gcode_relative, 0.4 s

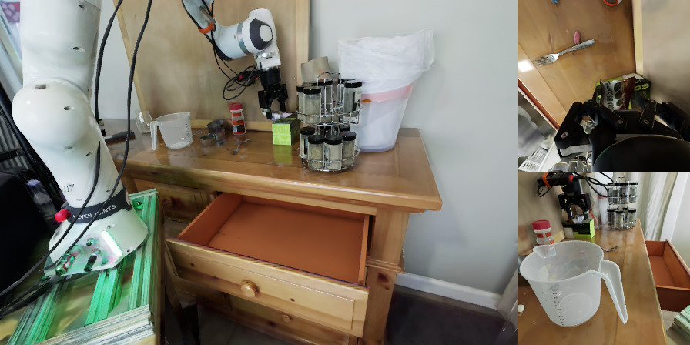R 569 294 96, 8 -12 -99, 85 53 0, 84. Camera 217 -590 350, 25 85 -46, 94 -32 -10

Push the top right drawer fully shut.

G91 G1 X0.2 Y0.4 Z0.2 A0.0 B0.1 C0.0 S62.0
